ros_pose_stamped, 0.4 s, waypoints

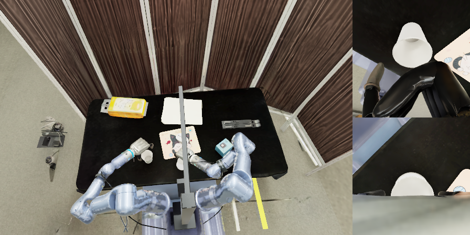R 271 -19 73, -25 24 -94, 69 72 -1, 74, tips -21 81 131, -33 141 142, -31 78 86, -48 80 77, -59 83 58. L 322 208 120, -23 -25 -94, 73 -68 0, 92, tips 12 77 133, 25 158 140, 27 83 82, 38 88 64, 54 84 56. Camera -151 17 1374, 50 -1 -87, -7 -100 -2
right_pose: {position: {x: 0.2714, y: -0.0191, z: 0.0732}, orientation: {x: -0.366, y: -0.914, z: -0.063, w: 0.164}}
right_gripper: {position: 0.0736}
right_thumb: {thumb_x: -0.0208, thumb_y: 0.0812, thumb_z: 0.1314}
right_index: {index_x: -0.0334, index_y: 0.1406, index_z: 0.1421}
right_middle: {middle_x: -0.0308, middle_y: 0.0777, middle_z: 0.0861}
right_ring: {ring_x: -0.0476, ring_y: 0.0796, ring_z: 0.0774}
right_little: {little_x: -0.0586, little_y: 0.0826, little_z: 0.0576}
left_pose: {position: {x: 0.3218, y: 0.2082, z: 0.1198}, orientation: {x: 0.903, y: 0.392, z: -0.158, w: 0.071}}
left_gripper: {position: 0.0916}
left_thumb: {thumb_x: 0.0118, thumb_y: 0.0766, thumb_z: 0.1330}
left_index: {index_x: 0.0253, index_y: 0.1580, index_z: 0.1402}
left_middle: {middle_x: 0.0270, middle_y: 0.0834, middle_z: 0.0825}
left_ring: {ring_x: 0.0378, ring_y: 0.0877, ring_z: 0.0636}
left_little: {little_x: 0.0545, little_y: 0.0838, little_z: 0.0556}

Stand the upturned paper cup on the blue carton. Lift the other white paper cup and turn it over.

right_pose: {position: {x: 0.2715, y: -0.0190, z: 0.0731}, orientation: {x: -0.365, y: -0.914, z: -0.063, w: 0.165}}
right_gripper: {position: 0.0717}
right_index: {index_x: -0.0334, index_y: 0.1407, index_z: 0.1421}
left_pose: {position: {x: 0.3225, y: 0.2059, z: 0.0727}, orientation: {x: 0.904, y: 0.388, z: -0.165, w: 0.073}}
left_gripper: {position: 0.0901}
left_thumb: {thumb_x: 0.0117, thumb_y: 0.0769, thumb_z: 0.1328}
left_index: {index_x: 0.0253, index_y: 0.1575, index_z: 0.1403}
